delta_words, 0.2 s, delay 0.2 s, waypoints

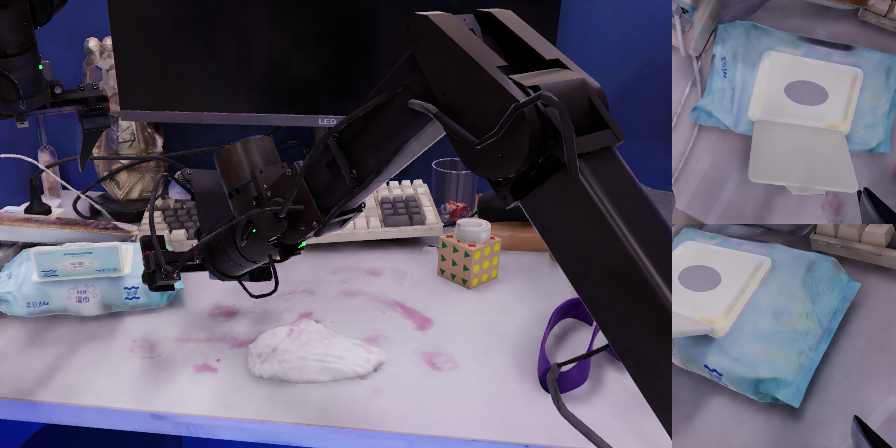R -178 348 713, -66 54 52, 71 24 66, 87. L -322 217 700, -9 94 33, 92 -4 39, 87. Camera 400, 0 37 93, 100 0 0

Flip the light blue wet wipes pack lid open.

R left 8 up 41 away 10 tipaway 5 tipleft 5 open 1 L down 1 tipaway 0 close 1
